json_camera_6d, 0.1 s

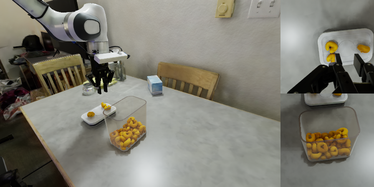R -177 -14 705, 1 93 38, -71 27 -66, 28. Camera 451, -6 -88 -46
{"arm": {"position": [-0.177, -0.014, 0.705], "rotation": [0.709, 0.260, -0.655, -0.705, 0.270, -0.656], "gripper": 0.028}}

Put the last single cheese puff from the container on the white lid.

{"arm": {"position": [-0.193, -0.021, 0.672], "rotation": [0.763, 0.300, -0.572, -0.643, 0.262, -0.720], "gripper": 0.028}}
